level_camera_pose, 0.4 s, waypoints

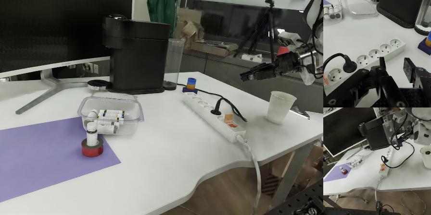R 326 175 726, -85 49 19, 22 2 98, 35. Camera 335, 5 42 91, 99 -12 0
R581544432415549519522502598035

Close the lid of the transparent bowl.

R539549428417555503503499600035
